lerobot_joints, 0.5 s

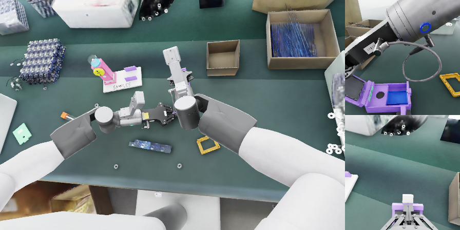R joints 48 41 -81 -97 77 9 -42, 552 -82 91, 81 22 -54, 26 -97 -1, 0. L joints -31 31 69 -75 -33 -3 -28, 415 -67 16, 24 -88 -41, -97 -26 0, 10. Camera 152 -204 737, 33 19 -92, 6 -98 -18
{"right_j1.pos": 48.1, "right_j2.pos": 41.0, "right_j3.pos": -81.3, "right_j4.pos": -96.7, "right_j5.pos": 77.5, "right_j6.pos": 8.8, "right_j7.pos": -42.4, "right_grip.pos": 0, "left_j1.pos": -31.4, "left_j2.pos": 30.6, "left_j3.pos": 69.1, "left_j4.pos": -75.3, "left_j5.pos": -32.8, "left_j6.pos": -2.8, "left_j7.pos": -28.3, "left_grip.pos": 14}

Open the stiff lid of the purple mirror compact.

{"right_j1.pos": 46.9, "right_j2.pos": 41.2, "right_j3.pos": -79.5, "right_j4.pos": -97.5, "right_j5.pos": 76.6, "right_j6.pos": 9.7, "right_j7.pos": -42.6, "right_grip.pos": 57, "left_j1.pos": -31.4, "left_j2.pos": 30.6, "left_j3.pos": 69.1, "left_j4.pos": -75.3, "left_j5.pos": -32.8, "left_j6.pos": -2.8, "left_j7.pos": -28.3, "left_grip.pos": 0}
